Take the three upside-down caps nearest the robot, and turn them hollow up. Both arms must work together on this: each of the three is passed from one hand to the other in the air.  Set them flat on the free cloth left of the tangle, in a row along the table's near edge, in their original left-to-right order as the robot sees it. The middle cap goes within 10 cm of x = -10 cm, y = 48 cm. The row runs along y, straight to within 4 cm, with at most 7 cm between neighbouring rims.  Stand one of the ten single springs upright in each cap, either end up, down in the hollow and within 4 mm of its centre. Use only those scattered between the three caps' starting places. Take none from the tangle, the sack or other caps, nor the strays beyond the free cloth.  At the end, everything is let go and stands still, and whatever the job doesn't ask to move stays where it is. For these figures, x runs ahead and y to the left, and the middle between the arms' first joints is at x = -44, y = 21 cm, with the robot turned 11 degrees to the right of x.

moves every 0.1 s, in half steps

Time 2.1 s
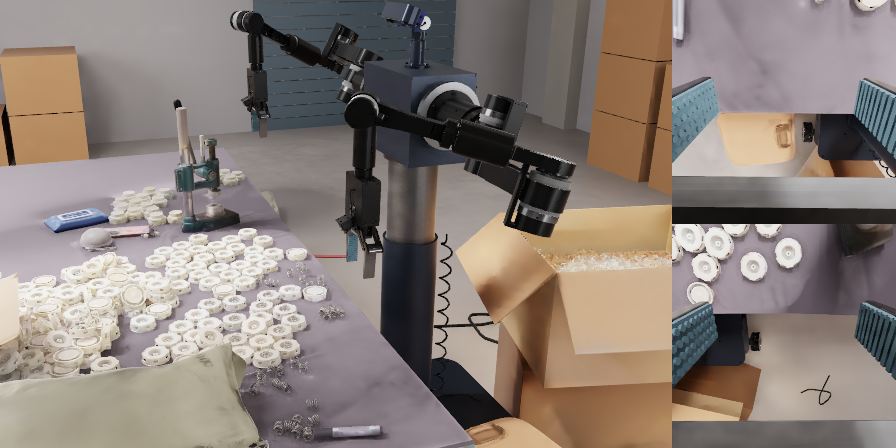C519 R439631820501600500465501594085 L513654601498600499466501594086

R498508495502502501500
R491536478506504500500
R485570460509508499500
R487602444511510498500
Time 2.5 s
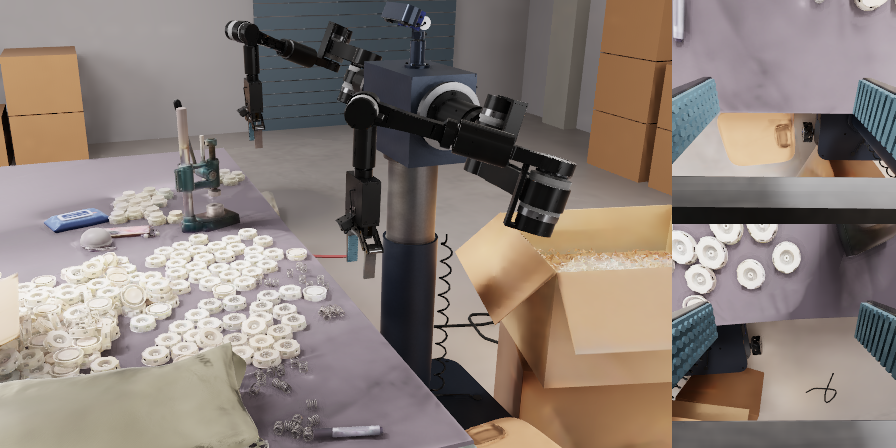C519 R436642815501600504473496596085 L513654601498600499466501594086

R499630427513510499500
R520652411510510497500
R546666398504508495500
R577668390500506494500
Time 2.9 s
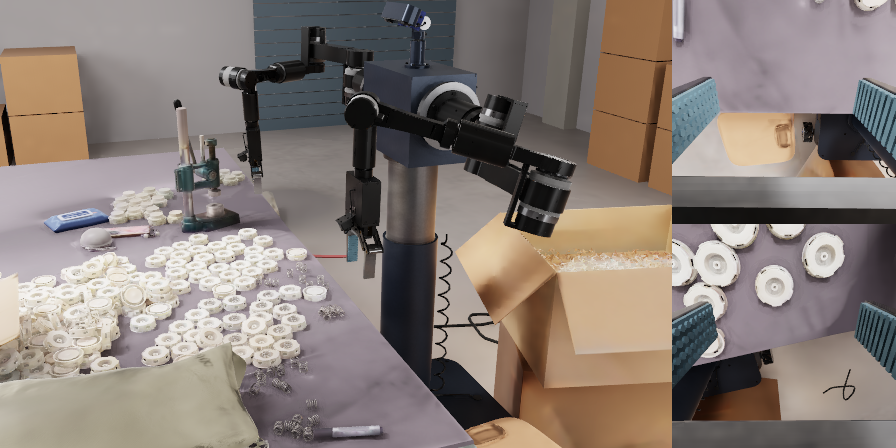C519 R438669799502599510483490598085 L513654601498600499466501594086

R607658390495504490500
R624638394490504486500
R626608406488504485500
R610576428490502488500
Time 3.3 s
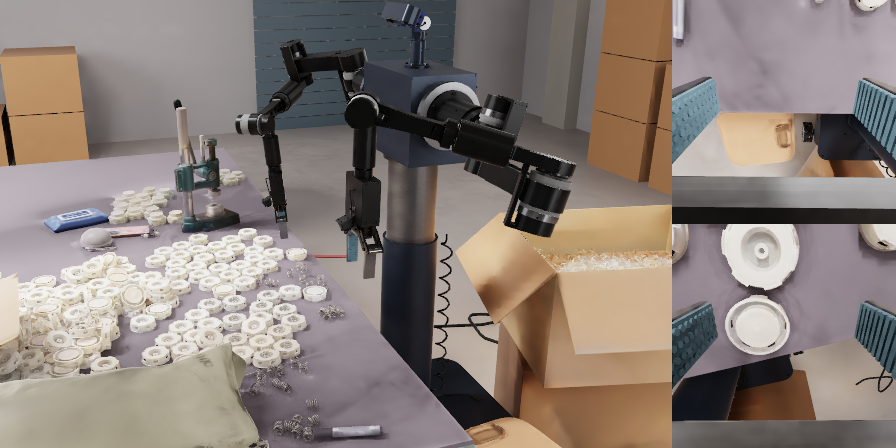C519 R460699777510599505490496599085 L513654601498600499466501594086

R572542454492500493500
R533514480
R514502492
R508500495
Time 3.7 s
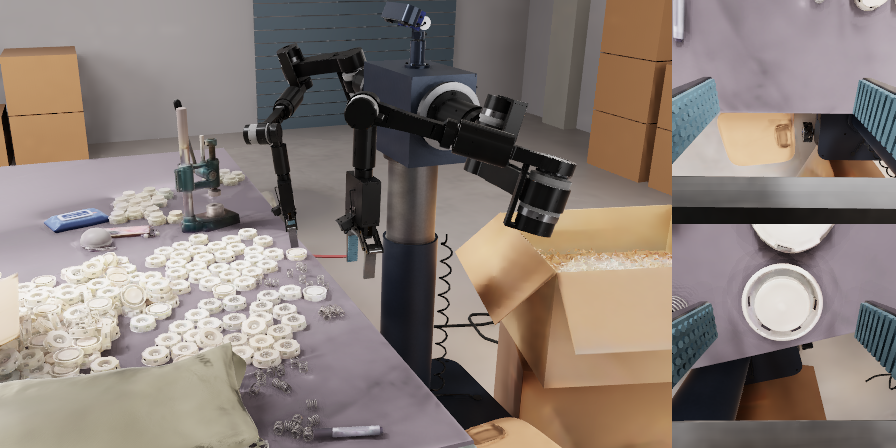C519 R469705772513599502491499600085 L513654601498600499466501594086

R508498495
R508498495
R506500496
hold
hold
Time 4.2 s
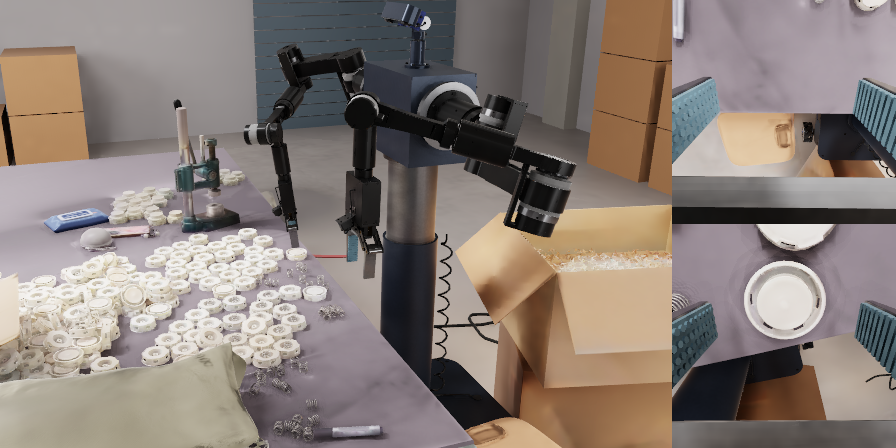C519 R469705772513599502490500600085 L513654601498600499466501594086

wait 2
R502512501500500500493 L499502504503498497500
R504524501500500500493 L498502510508494495500
R504526501501500498494 L498502512508492495500
R504528501 L498504512508494495500
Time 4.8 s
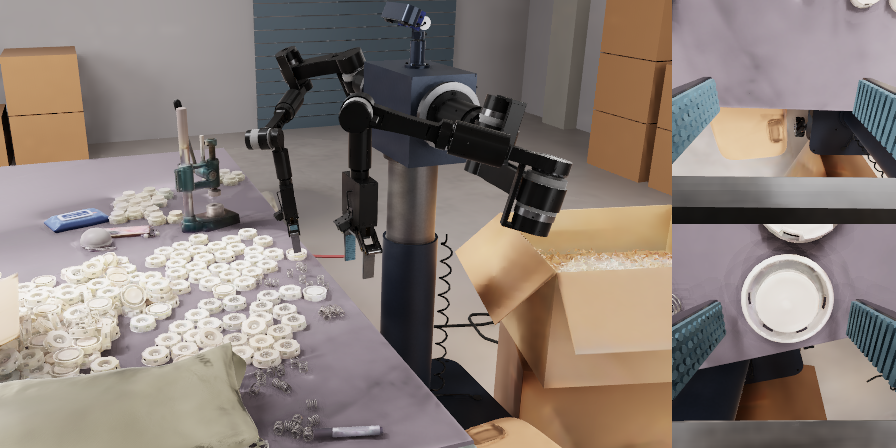C519 R470709772514599502490500600078 L512654603501600504462497592086

R504524501 L498504510508496496500
R502516501 L496504516508494495500
R500510500 L495506524509492493500
R500508500 L494508528511492493500
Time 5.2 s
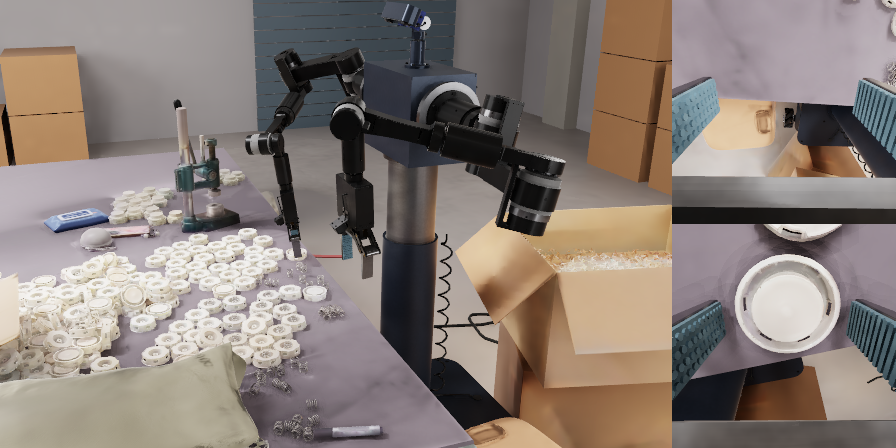C519 R471712772514599502490500600078 L512655607505599511457493590086

R500506500 L494508523508492495500
R501506498500500500470 L495506524514490492500
R500506500500500500470 L495506526519486488500
R502502501500500500479 L495508526520484486500
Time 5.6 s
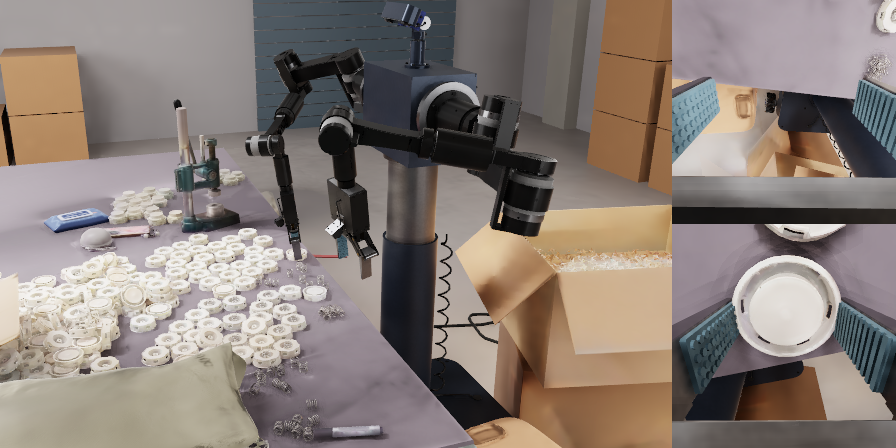C519 R471713772514599502490500599061 L510657613510597523448486584086

R500500500500498500488 L494508528519486488500
R500498500500500500488 L496504516511492493500
R500488500500500500488 L496504516506494496500
R499478502 L495506524508492495500
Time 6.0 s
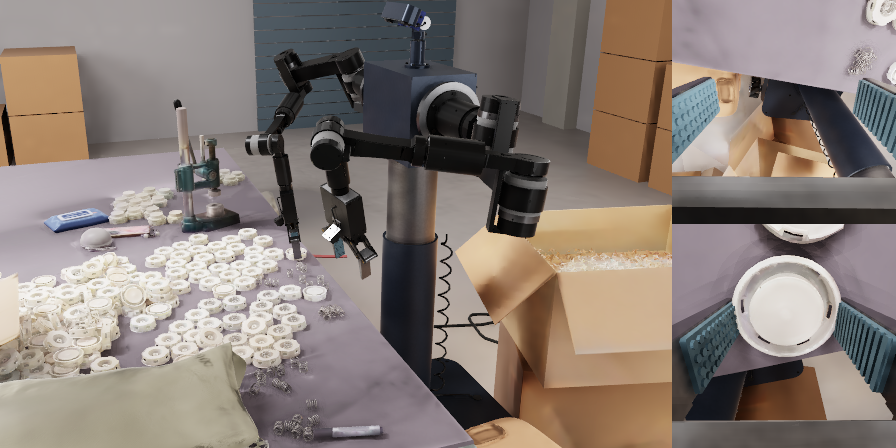C519 R470712772514599502490500599061 L510658617514594532441482579086

R497474501 L494508528511492493500
R498474499 L495508526511494493500
R500476494496500499490 L495506526511492493500
R502476488491500497490 L495506526512490492500
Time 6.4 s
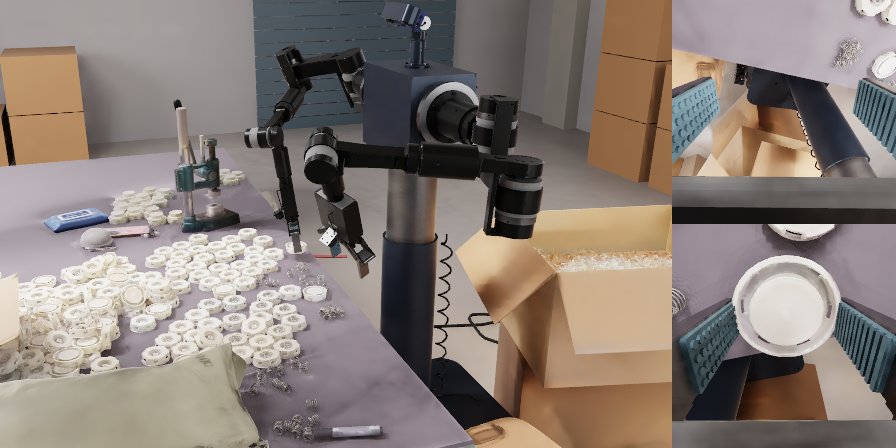C519 R471706771515599500490502599061 L509659623517590541435479573086

R500476487489502494490 L495508524514490492500
R501480485489502494490 L495508526514490492500
R502482482489500494490 L495506526514490490500
R503482480489500494490 L495506526514490490500
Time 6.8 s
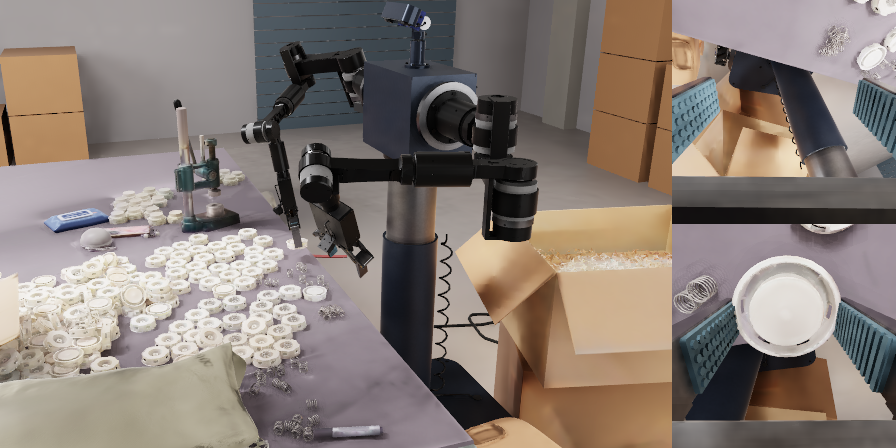C519 R472702767520598492490511599061 L507661628519584551429476566086

R502484477491502495490 L493508525512490492500
R502484477491502495490 L493506525512490492500
R504484478489500494490 L495506526514490492500
R504486478489500494490 L495506526514490492500
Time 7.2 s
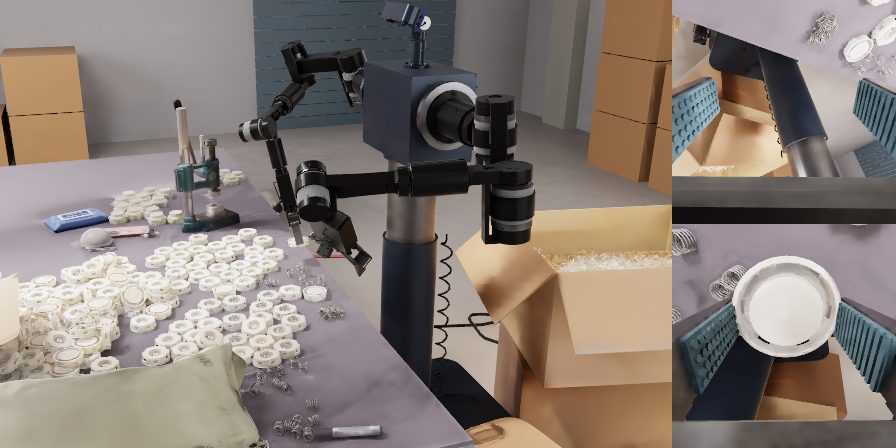C519 R473699763524596485491517598061 L506662633520578559423475559086

R505486476489500494490 L495506526514488490500
R503486475489500494490 L495506526514488492500
R503488475489502494490 L495506526514490492500
R505488476489502494490 L495506526512490490500
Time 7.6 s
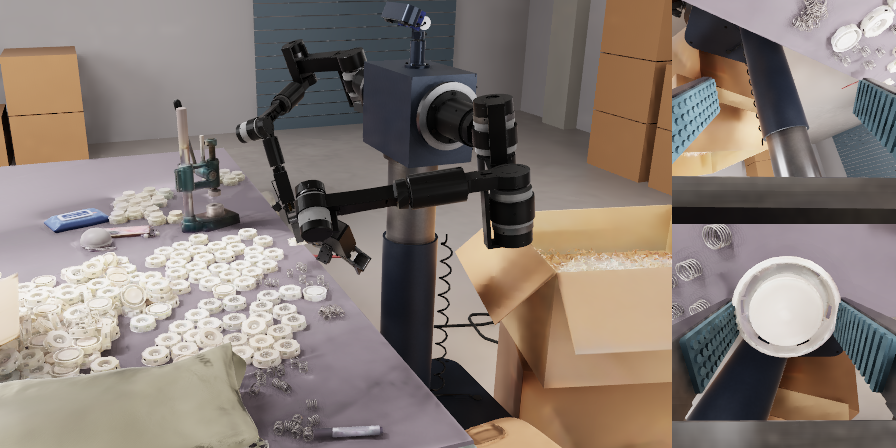C519 R474696756528593476492527596061 L505663639519569570416475548086

R504488478489500494490 L495506526512490492500
R505488476489500494490 L493506525514490492500
R505486476490502492490 L493506525514490490500
R505488476490500492490 L495506526514490492500
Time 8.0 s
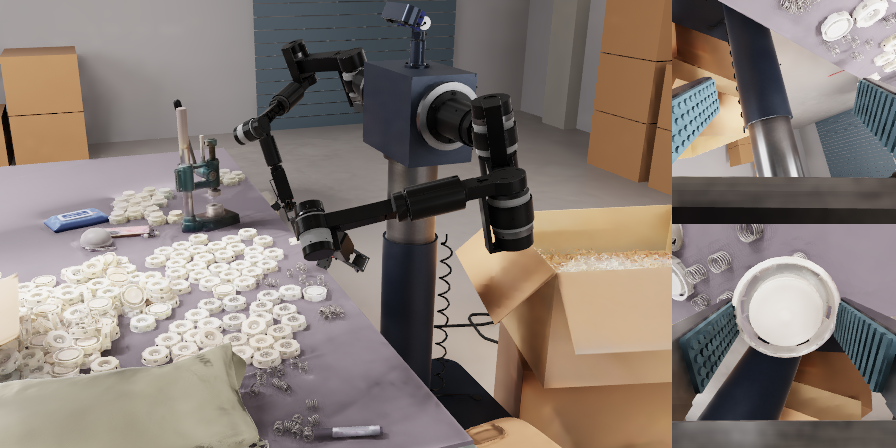C519 R474693751533589469494535594061 L503664645517561577411476539086

R505488476489500494490 L495506526514490492500
R505488476491502495490 L495506526514490490500
R505488476491500495490 L495506526512490492500
R505488476489500494490 L493506525512488492500
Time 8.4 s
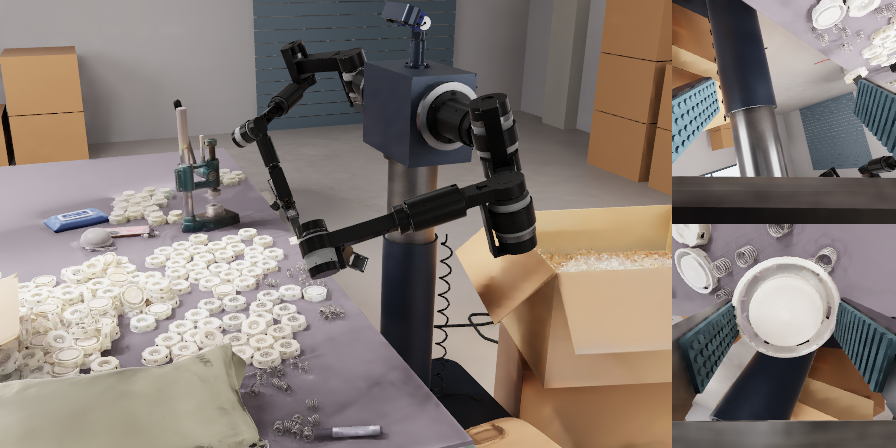C519 R475690746536585462495542591061 L502666650514552584407478529086

R505488474489502494490 L493506525514488492500
R505490476489500494490 L495506524514490492500
R505490476489500494490 L495504524514490490500
R505488474490502492490 L494504528514490490500
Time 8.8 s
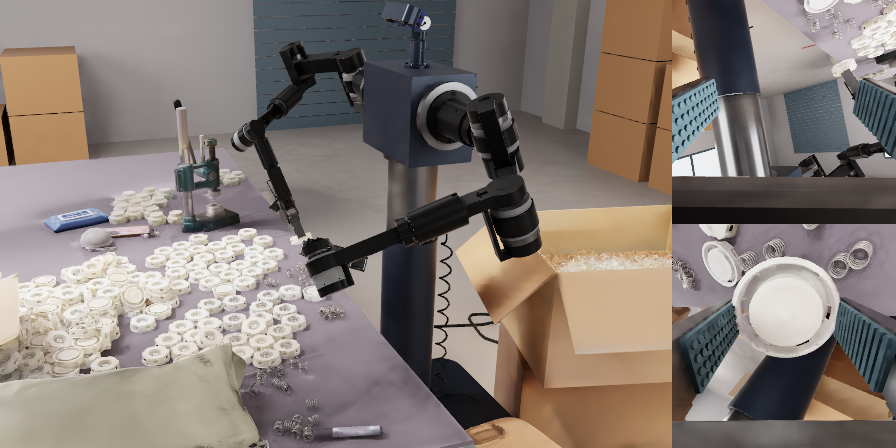C519 R476688741540580455498549587061 L501666656510542590404482520086

R505488474489500494490 L493506525512490492500
R505488476489500494490 L493506525512490492500
R505488474490500492490 L495504526514490492500
R505488474489500494490 L495504526514490492500
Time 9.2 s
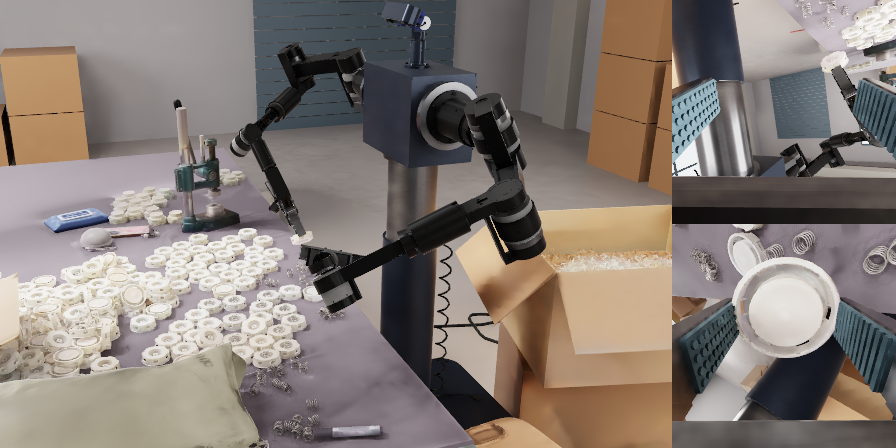C519 R477685735544574449500556583061 L499667661506532594401486510086

R506488477489502494490 L493504525514490490500
R506490477490502492490 L493504525514490490500
R505490476491500495490 L495506526512490492500
R505488474491500495490 L493504525512488492500
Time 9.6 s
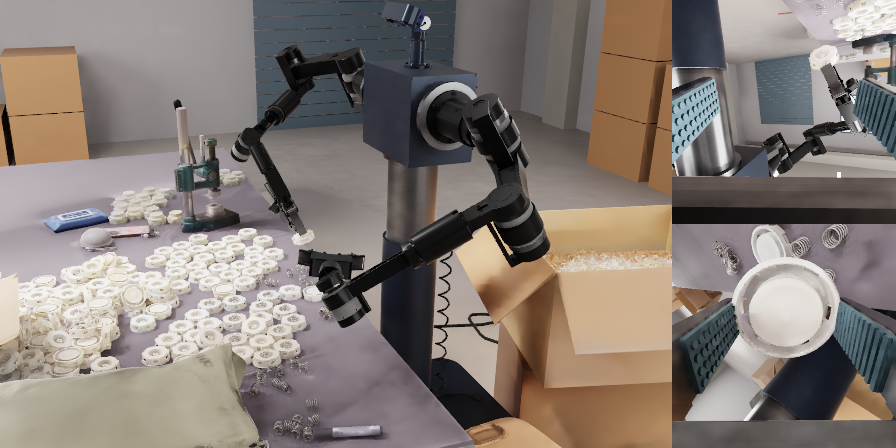C519 R478683730547568444503562578061 L497669666499523597400492501086

R505488474489500494490 L494504523514488490500
R505488476489500494490 L495504524514490490500
R506488477490500492490 L493504525514490492500
R507488475490500492490 L494504528514490492500
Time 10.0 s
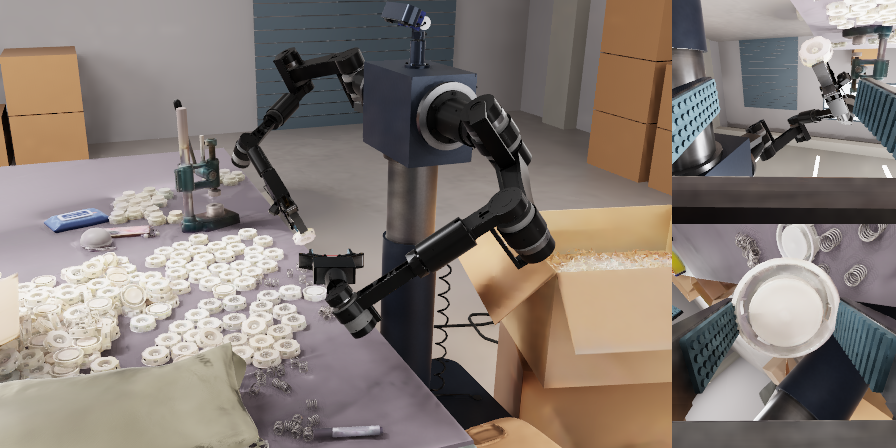C519 R480680725550561439507568573061 L496669672493513599400500493086

R507488475489502494490 L495502526514490492500
R507488475489502494490 L493502525514490492500
R506488477489500494490 L493502525514490490500
R505488476489500494490 L493502525512490492500
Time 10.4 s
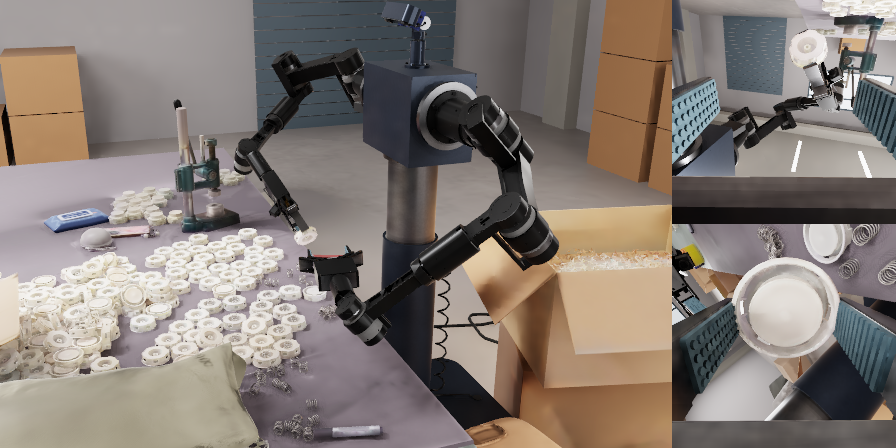C519 R481677719552554434510574567061 L494670677485504599401507485086

R505488476490500492490 L493502525512490492500
R507488475490500492490 L495502526514490490500
R507488475489500494490 L495500526514490492500
R506486477489500494490 L493500525514490492500
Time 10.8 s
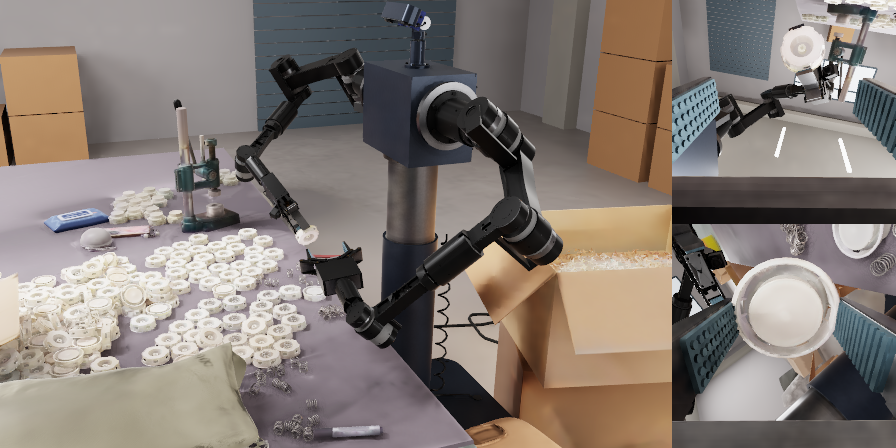C519 R482674714555545430513578561061 L493670682478495597403515479086

R505486476489502494490 L493500525514488490500
R506488477491500495490 L493500525514490492500
R508488477492500493490 L493498525512490492500
R506488479491500495490 L492498523511490493500
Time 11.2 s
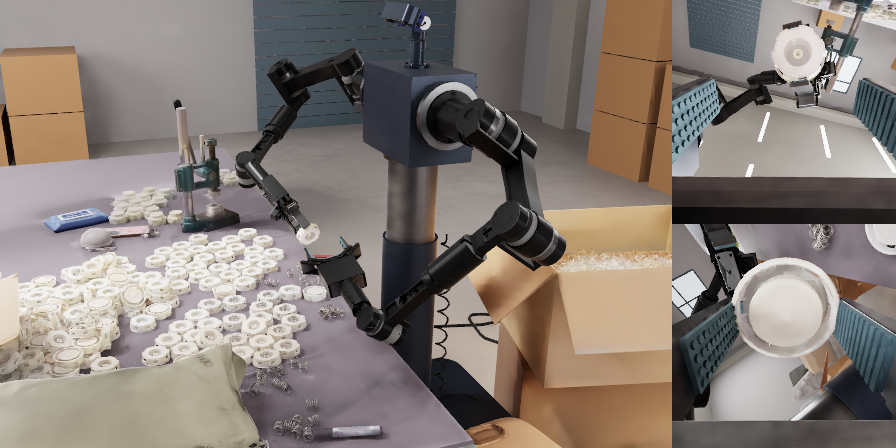C519 R483672709556538426517582555061 L491670688469487594407523473086

R504488482491500495490 L493498519511492493500
R506490485493500495490 L496498518509494493500
R505492487495500496490 L496496516508494495500
R505490487495500496490 L495496513508494496500
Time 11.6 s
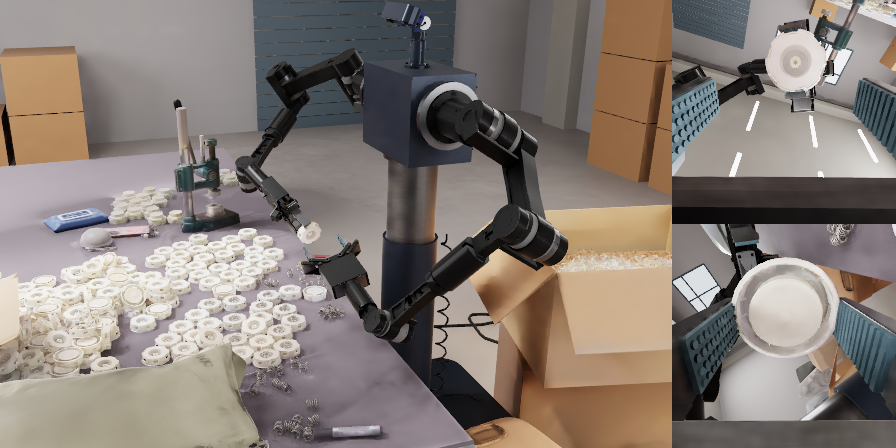C519 R484670706557533425519584551061 L490669691464483592409529470086

R504490489493500495490 L496496511506494496500
R503492491495500496490 L496496511506496496500
R503494491497500497490 L497498509506496496500
R503494492496500499490 L497496509505496498500
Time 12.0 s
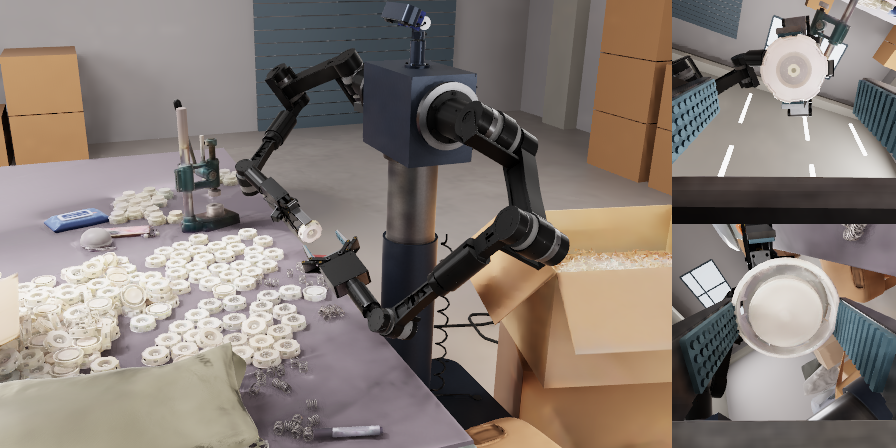C519 R485668704558528424522585548061 L489669693460480589411533468086

R502496494 L497498508505496498500
R504488489493500495490 L495492513508494495500
R508480484489500494490 L494484517511490493500
R511480483489502494490 L493482519514490492500
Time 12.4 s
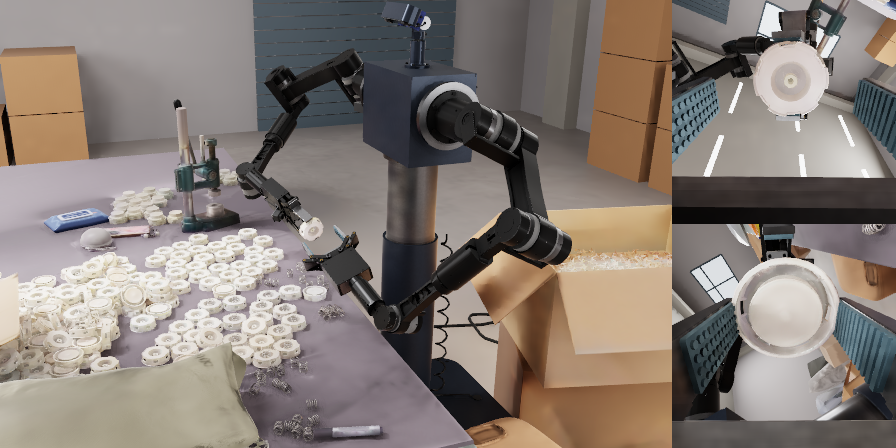C519 R486665701558522422524587543061 L488666696454475585415539465086

R505490491495500496490 L497492509508496495500
hold
hold
hold
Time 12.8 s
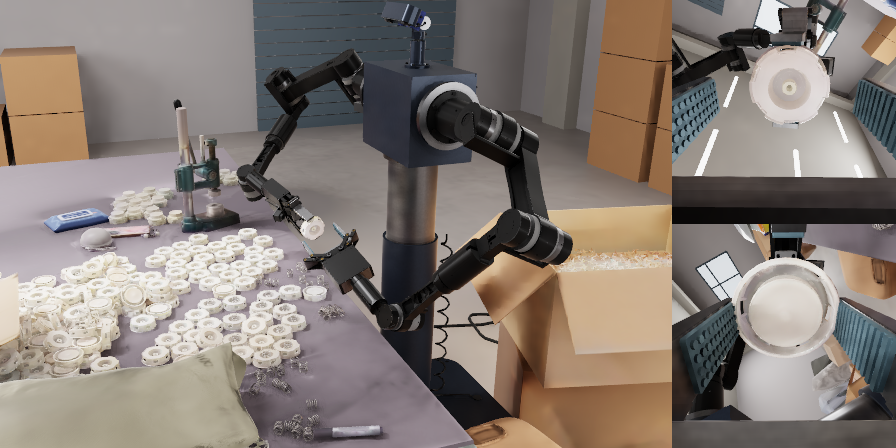C519 R486664700559520422525587542061 L488666697453474584416541466086

L491496507
L482492515
L484492513
L488492515500500500492
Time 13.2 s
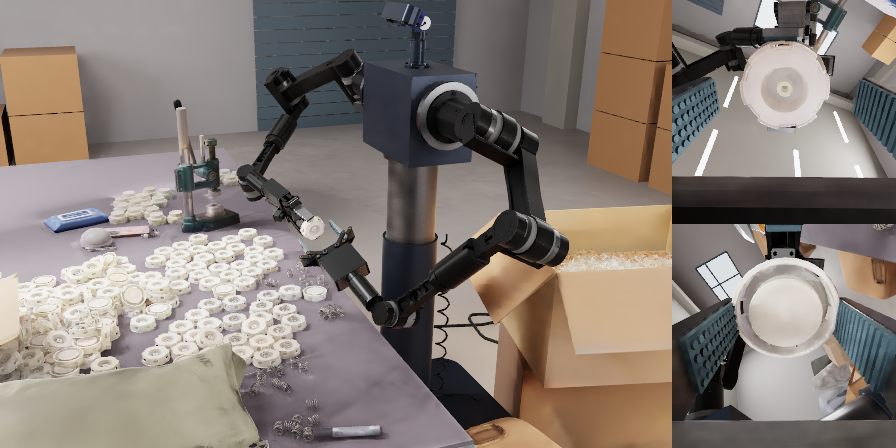C519 R486664700559520422525587542061 L485665699453474584415541466086

L488494521500500500492
L492496516500500500464
L495496507500500500471
L499498502500500500483
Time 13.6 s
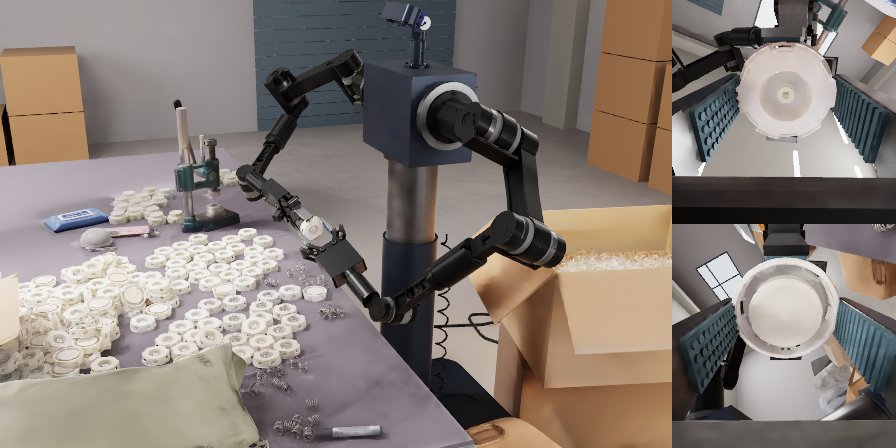C519 R486664700559520422525587542061 L483664702453474584416541465060

L500500500500500500490
R500500500500500500522 L500500500500500500490
R500500500500500500522 L501500498500500500490
R499500502500500500518
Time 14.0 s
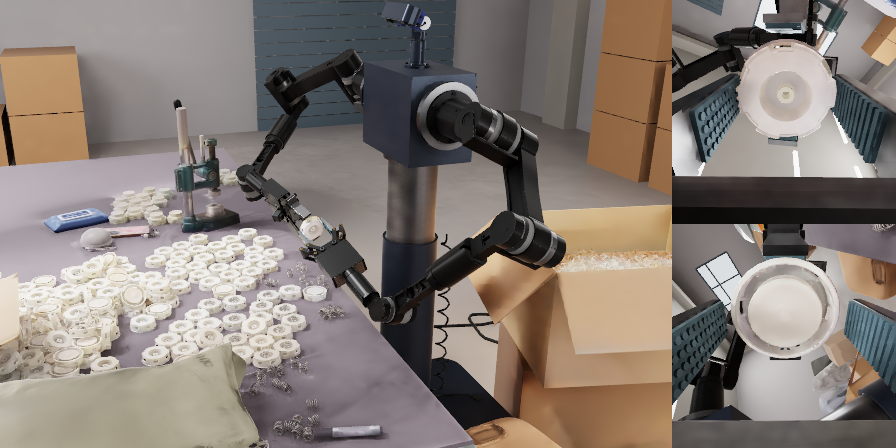C519 R486664700559520422525587542077 L483664702453474584416541465060

R499500504500500500506 L501500498
R488500508 L504504489
R478502513 L509510480
R478502513 L510510478
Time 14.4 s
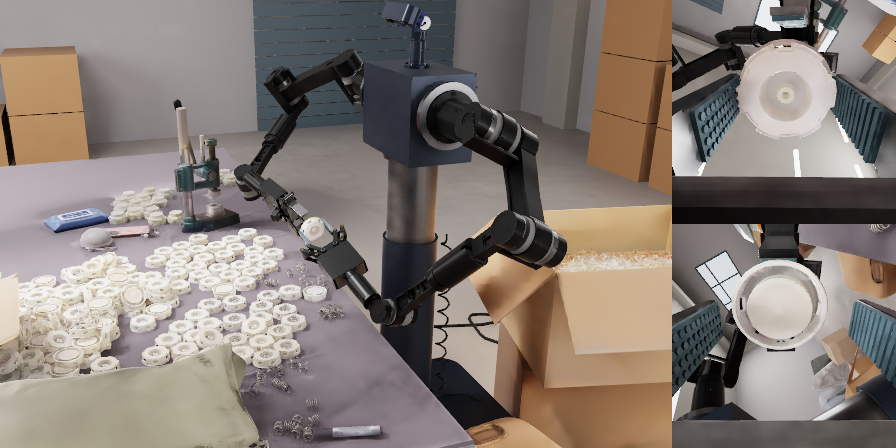C519 R484664702559520422525587542080 L484664700453474584416541466060

R478506509500496506500 L508510477491500497490
R478508509501490515500 L508514477483500494490
R478508507503490516500 L506514479483502494490
R477510504503490516500 L506514479484502492490
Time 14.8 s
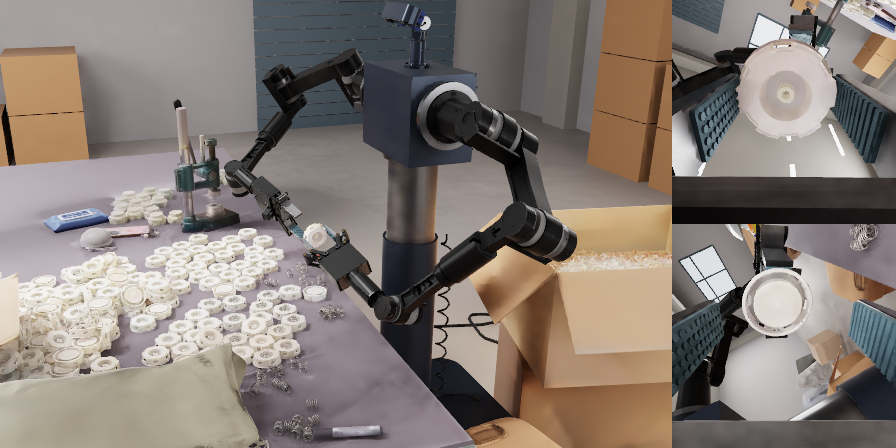C519 R479666704561527426515588544080 L486667695453485587417541462060

R475512504503488516500 L506514477481502493490
R478510502501488515500 L506514477481502493490
R478510502501490515500 L506514477481500493490
R476512502503490516500 L506514477481500493490
